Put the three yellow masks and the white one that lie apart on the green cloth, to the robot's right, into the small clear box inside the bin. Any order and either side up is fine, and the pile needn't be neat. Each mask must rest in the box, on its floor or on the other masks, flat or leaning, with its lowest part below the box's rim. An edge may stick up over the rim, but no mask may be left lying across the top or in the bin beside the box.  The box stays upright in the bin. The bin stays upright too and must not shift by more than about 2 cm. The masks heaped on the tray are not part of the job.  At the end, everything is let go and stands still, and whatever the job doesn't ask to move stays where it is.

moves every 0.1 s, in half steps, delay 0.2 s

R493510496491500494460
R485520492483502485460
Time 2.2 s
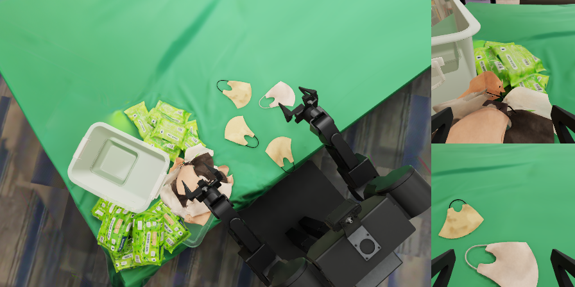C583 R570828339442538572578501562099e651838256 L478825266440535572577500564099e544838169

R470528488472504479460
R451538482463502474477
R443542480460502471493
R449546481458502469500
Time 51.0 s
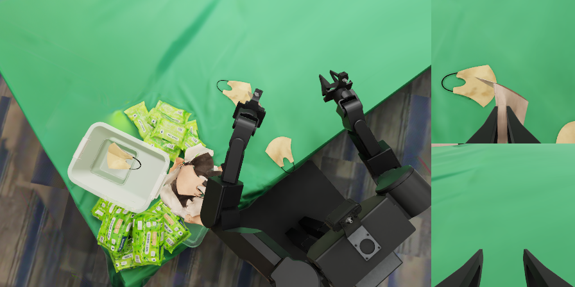C583 R603820359465538586593501537041e670830266 L528811326520574564595500470008e494799224

L383430440508458502492
L386434436508460502492
L386434438508460502492e455468441
L380434437506458501492e452456445
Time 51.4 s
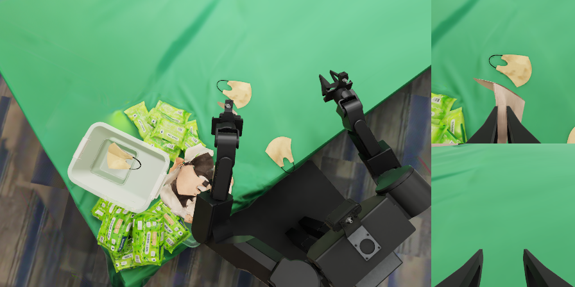C583 R603820359465538586593501537041e670830266 L504798315499572570600500501008e486798213

L377428438505458505492
L382426446507458506492
L379434447507458506492
L369448449503458503492e460438461
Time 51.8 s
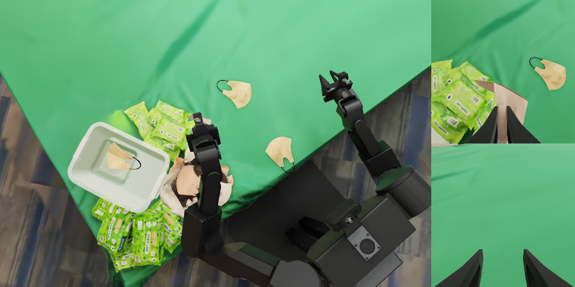C583 R603820359465538586593501537041e670830266 L480787303477570567595500532008e479791203

L359458453500456500492e460430463
L348478456492456500492
L353494463492456498492
L352504465493456494492
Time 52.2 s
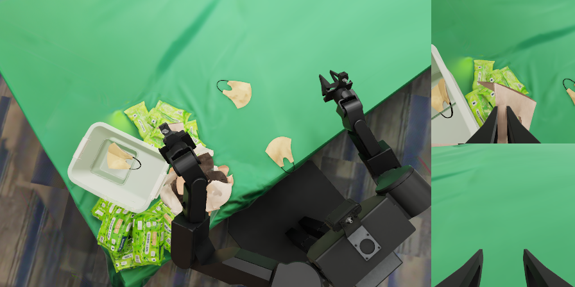C583 R603820359465538586593501537041e670830266 L454778294458569559581500558008e473781199

L346500464493456494492e484444504
L341496460493454494492e484438513
L344498457491454494492
L350516458494454490492
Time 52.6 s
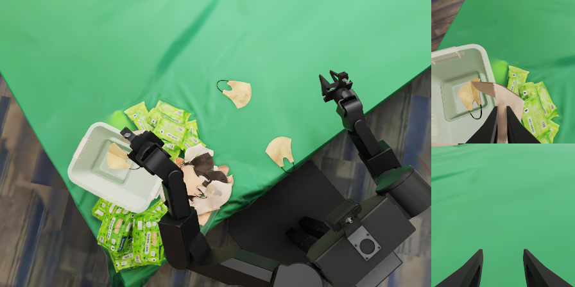C583 R603820359465538586593501537041e670830266 L427777290445571543562501578008e471772201

L360530467497458489492
L398574481503468488492
L426610482508476485492
L465646485508488484492
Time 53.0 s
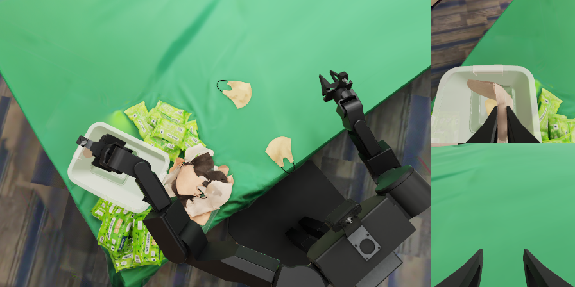C583 R603820359465538586593501537041e670830266 L399779284436572528538498592008e471766207

L488662489510492486492
L501660496511498488492
L504648501511500488492
L503622497506498491492
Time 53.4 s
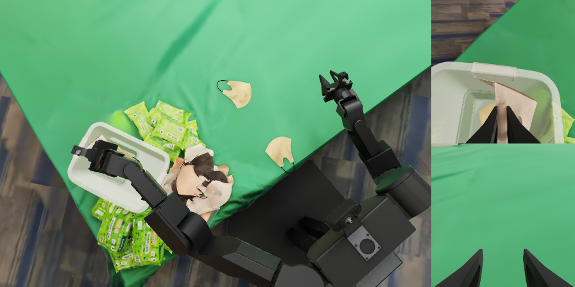C583 R603820359465538586593501537041e670830266 L394802283438572530534490594008e473771211

L504608491502496492492
L504582493500496492492
L506562493498498493492
L503534495
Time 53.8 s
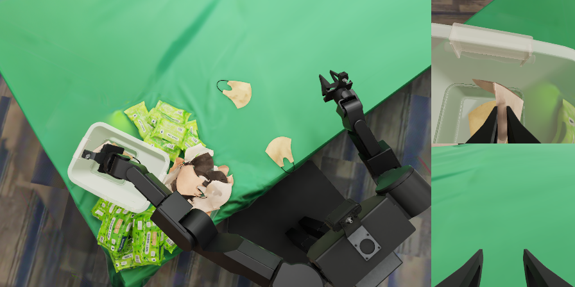C583 R603820359465538586593501537041e670830266 L394824283440573534534485593008e476778213

L503514497
L505510489496498493492
L507510479491500487492
L507512463481502485492
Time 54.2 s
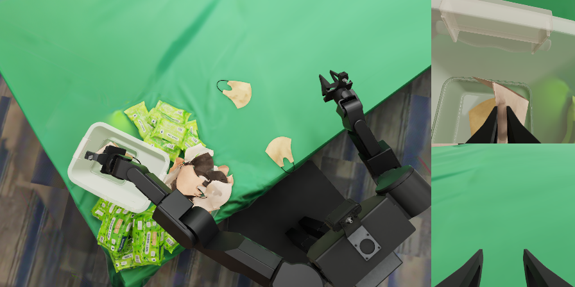C583 R603820359465538586593501537041e670830266 L395828283442575533534486593008e477779214

L509514449473502485492
L501516438473500491492e493504480
L499516444477500494492
L509530455481500493492
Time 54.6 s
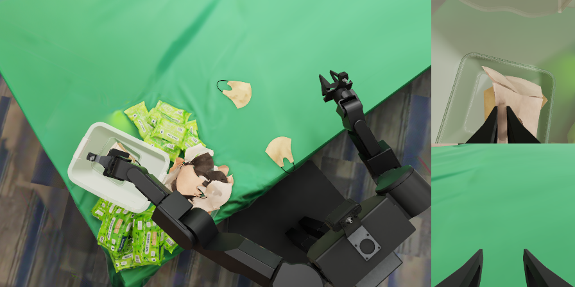C583 R603820359465538586593501537041e670830266 L398832275451585519534498594008e476779213

L509542455478500497492
L507548456482500500492
L504548460484500500492
L503542464487498501492
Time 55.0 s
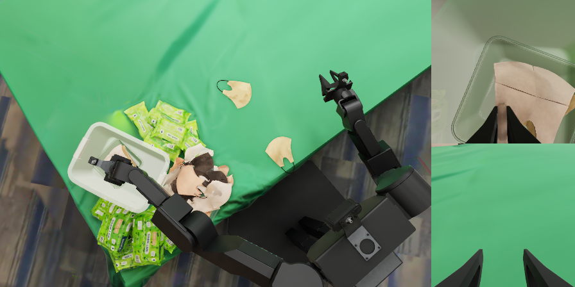C583 R603820359465538586593501537041e670830266 L401839269454589509534508594008e476780211

L500534469489498501492
L500522477494500500492
L500514484
L499508489
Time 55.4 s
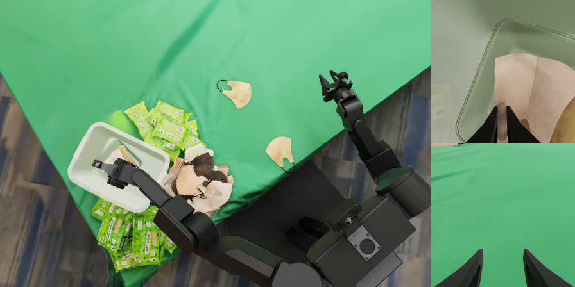C583 R603820359465538586593501537041e670830266 L401844265454588504534514593008e477782211

L497506489
L498504491
L497504489
L498502491
L497504489
L498502493
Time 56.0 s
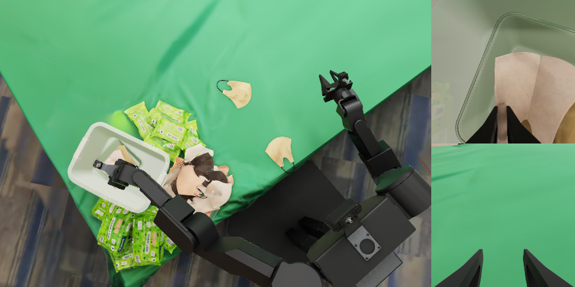C583 R603820359465538586593501537041e670830266 L401844264454589504534514593008e477782211

hold
hold
hold
hold
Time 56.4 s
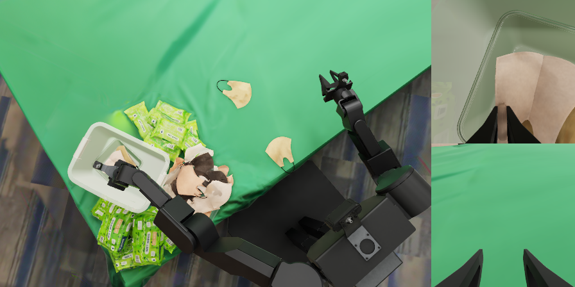C583 R603820359465538586593501537041e670830266 L401845263454589503534514593008e477783210

hold
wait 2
L499496504500500500534
L500492506500500500534
L504478509501500502526
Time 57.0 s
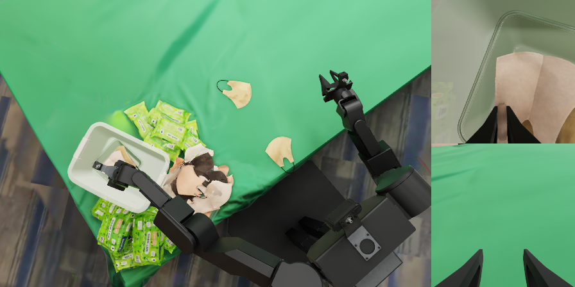C583 R603820359465538586593501537041e670830266 L401845263454589503534514593015e477783210

L509468513505502503506
L516430527514508512500
L527406532519510515500
L528370544524520520500
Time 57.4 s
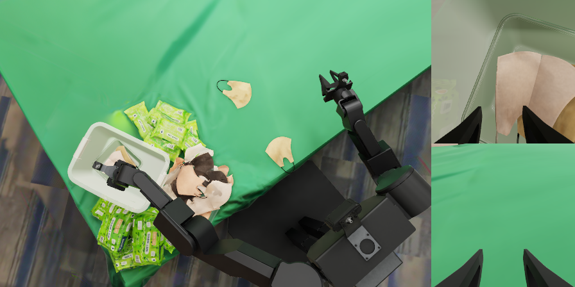C583 R603820359465538586593501537041e670830266 L403840263453588504532513594040e476784205

L529346550526526521500
L538336547524530520500
L546340538524530518500
L587384532519532515500
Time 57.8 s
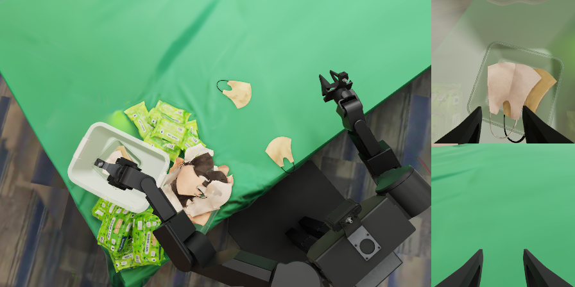C583 R603820359465538586593501537041e670830266 L408816269445581522544505590040e474785193

L626426525516532510500e510530451
L655474522511532507500e519546455
L659490517509530506500
L657486515506530508500
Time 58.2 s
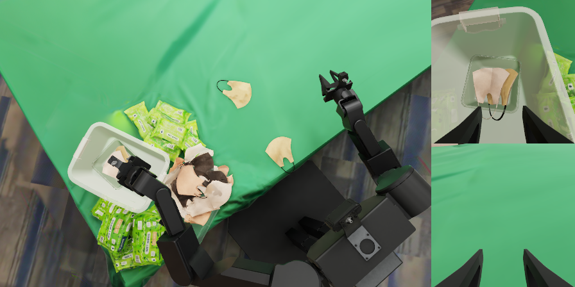C583 R603820359465538586593501537041e670830266 L428802272447575539560501580040e475787184

L654488510506530508500
L658498513507532506500
L660506511505530503500
L662514514504530499500e507514514
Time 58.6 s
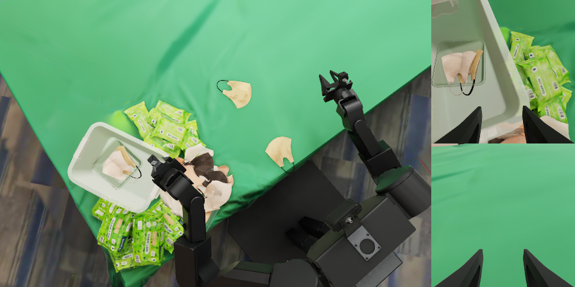C583 R603820359465538586593501537041e670830266 L457802273451572550573502569040e478793179

L664518520503530497500e507512529
L663524518500532498500
L662526522501532496500
L665540516498530493500
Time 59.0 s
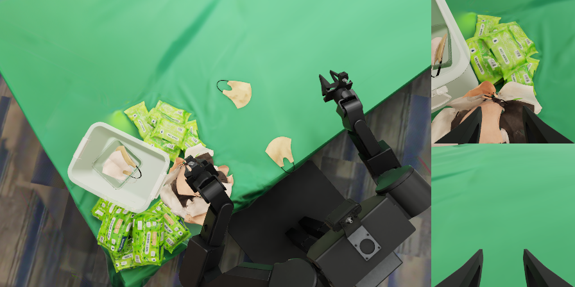C583 R603820359465538586593501537041e670830266 L485806274459572557583503556040e481798182

L661540515498528493500e529534567
L659540515498528493500e533534572
L655538514495530495500
L654532518498528493500
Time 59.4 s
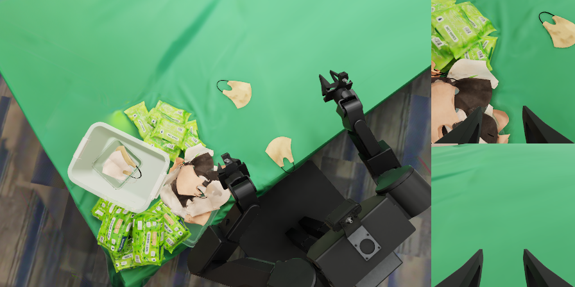C583 R603820359465538586593501537041e670830266 L514817275471575559591503541040e486803195

L653532515497530497500
L644524519499532504500e525426679
L646532520497532503500
L640550516493530504500
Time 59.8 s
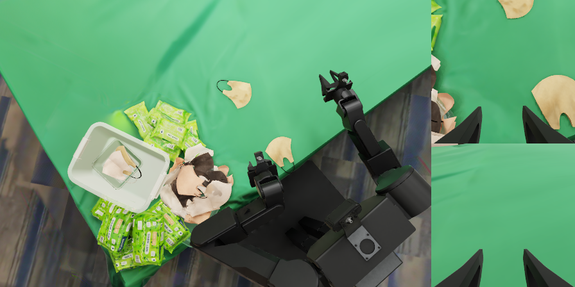C583 R603820359465538586593501537041e670830266 L543825276485578561596498526040e492801217

L627562513491522502500e594554554
L607568510492516500500
L593572509490512498500
L559548511492508500500
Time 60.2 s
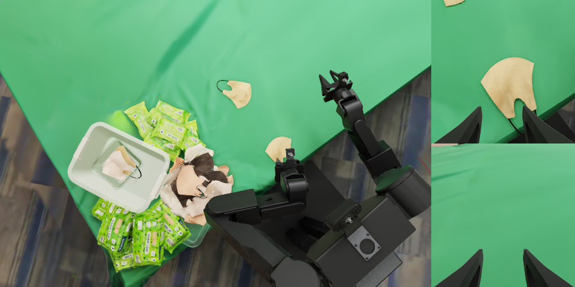C583 R603820359465538586593501537041e670830266 L569836278495581559600500508040e505803234

L536528511496504501500e534534488
L518512511e517522488
L508504508
L501494511
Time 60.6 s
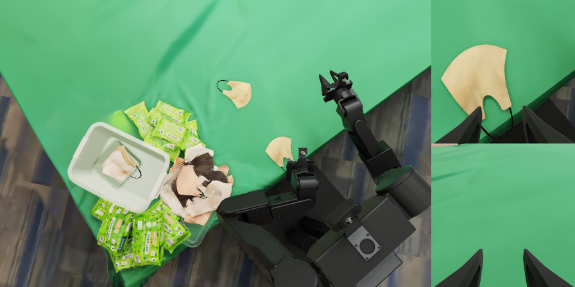C583 R603820359465538586593501537041e670830266 L577844278497584555600501503040e513811233

L503492511
L503492511
L503492513
L501492511
L500496506
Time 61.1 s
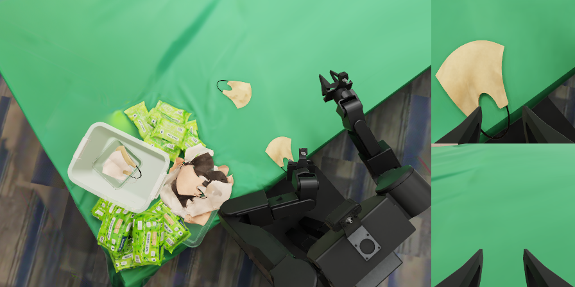C583 R603820359465538586593501537041e670830266 L578844278498584555600501503040e514812232

L499498504
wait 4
L501506504
L500514510499500498500
L498536516495500497500
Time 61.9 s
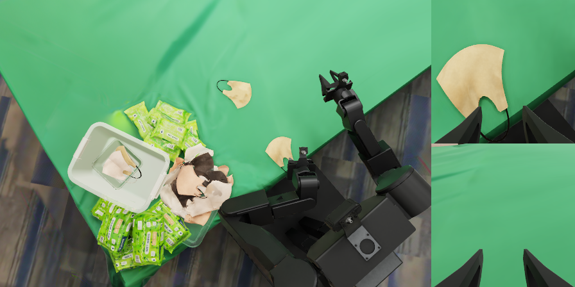C583 R603820359465538586593501537041e670830266 L577843280497582556600501504040e514813232

L495552521492498498500
L493562511490496500500
L492558506494496500500
L495546497494496499500
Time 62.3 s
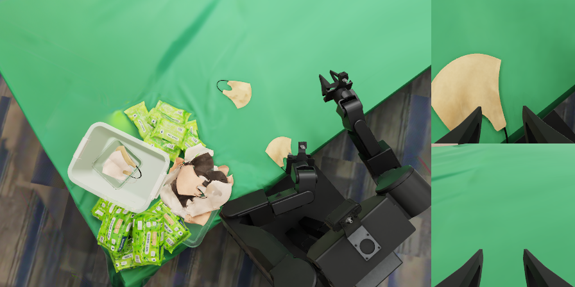C583 R603820359465538586593501537041e670830266 L578850286499583555600500502040e515815229

L495538488494496500500
L495524488
L495518488
L499514487
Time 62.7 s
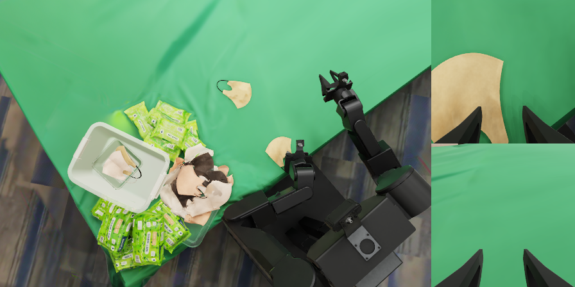C583 R603820359465538586593501537041e670830266 L578855287498584555600500504040e517817227

L499514487
L499514487
L499514487
L497510489
L496506493
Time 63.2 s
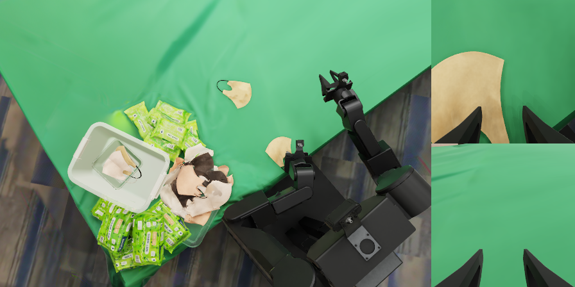C583 R603820359465538586593501537041e670830266 L578855286498584554600500504040e517818227

L499504496
hold
hold
L500500498500500498460
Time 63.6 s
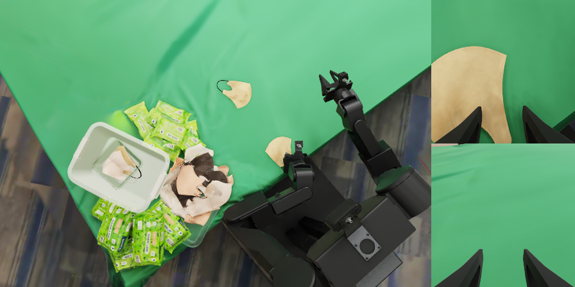C583 R603820359465538586593501537041e670830266 L577856286498585553600500504040e517818226

L500500498500500500460
L501502496498502500474
L502500499500502500492
L500500498500500500492
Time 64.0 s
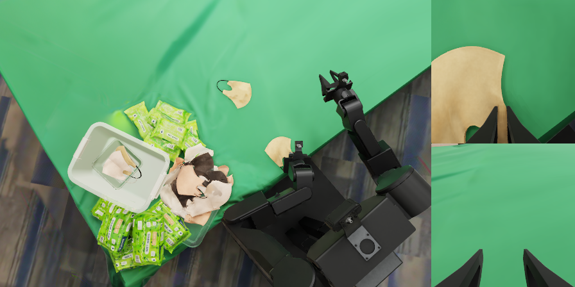C583 R603820359465538586593501537041e670830266 L577856286498584554600500504008e516818226

L500500498500500500492
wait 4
L498486501
L495472503502502500492
L491436512508506500492
L484402525515508500492
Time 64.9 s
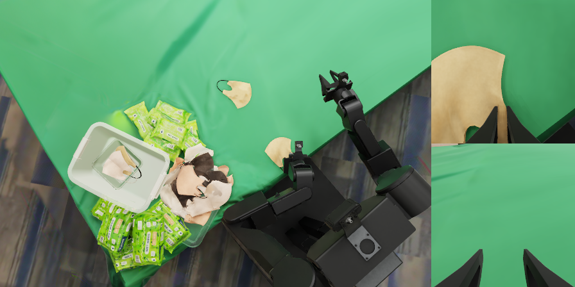C583 R603820359465538586593501537041e670830266 L577856284499586551600500503008e515816227

L474370539523512500492
L473358541525514498492
L469360540525512498492
L474368537523512498492e452420533
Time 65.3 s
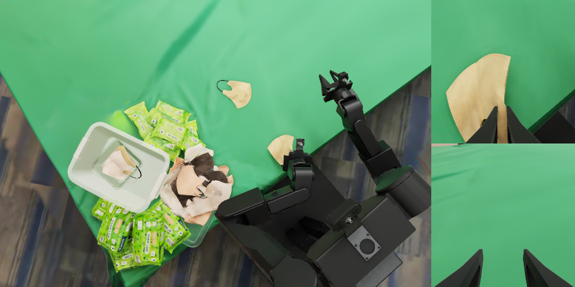C583 R603820359465538586593501537041e670830266 L573837288502582558600500496008e509807232

L484406523515508498492e464434528
L487428519515506500492
L498462510509504498492
L496478507506500500492
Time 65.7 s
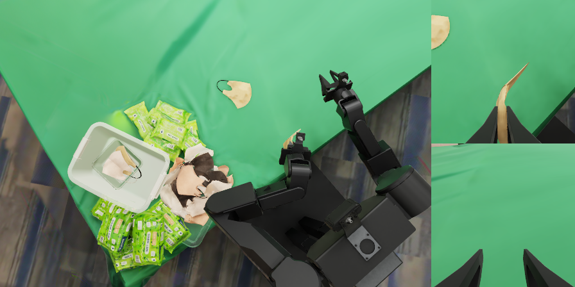C583 R603820359465538586593501537041e670830266 L570820293506576565600500490008e502797237

L498482508
L500482506
L500482506
L500482508506502500492
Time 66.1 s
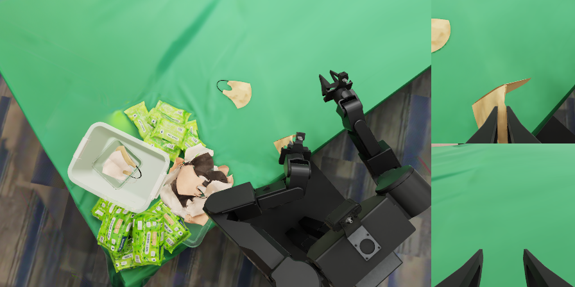C583 R603820359465538586593501537041e670830266 L569820293507576564599500490008e501796237

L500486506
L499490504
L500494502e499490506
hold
